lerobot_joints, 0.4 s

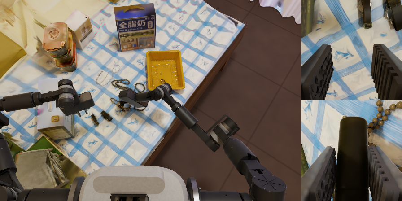R joints -48 95 44 -61 49 57 50, 566 117 76, 23 65 -73, -13 -72 -68, 22. L joints 3 57 -1 -111 -88 90 -102, 438 295 202, -1 0 -100, 41 -91 0, 29. Camera -31 -48 1345, 43 1 -90, 1 -100 0
{"right_j1.pos": -48.1, "right_j2.pos": 94.7, "right_j3.pos": 43.8, "right_j4.pos": -60.9, "right_j5.pos": 48.7, "right_j6.pos": 57.1, "right_j7.pos": 49.7, "right_grip.pos": 28, "left_j1.pos": 3.1, "left_j2.pos": 57.0, "left_j3.pos": -0.6, "left_j4.pos": -110.9, "left_j5.pos": -87.6, "left_j6.pos": 89.9, "left_j7.pos": -101.8, "left_grip.pos": 37}

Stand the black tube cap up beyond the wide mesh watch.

{"right_j1.pos": -48.0, "right_j2.pos": 95.5, "right_j3.pos": 43.7, "right_j4.pos": -60.1, "right_j5.pos": 48.8, "right_j6.pos": 56.6, "right_j7.pos": 51.9, "right_grip.pos": 21, "left_j1.pos": 3.0, "left_j2.pos": 57.5, "left_j3.pos": -0.5, "left_j4.pos": -110.5, "left_j5.pos": -87.7, "left_j6.pos": 89.9, "left_j7.pos": -101.6, "left_grip.pos": 37}
